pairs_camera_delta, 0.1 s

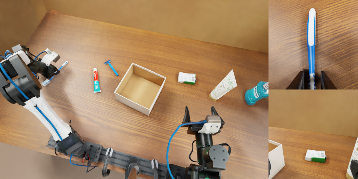R 254 78 664, 5 -90 43, 100 2 -7, 97. L -429 -101 947, 29 2 96, 82 50 -26, 22. Camera 832, 0 -42 -91

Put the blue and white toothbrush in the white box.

R: position x=+0 y=+0 z=+0 | L: position x=-2 y=+0 z=+0 rotation rx=-0.2 ry=-0.6 rz=+0.3 grip=-10
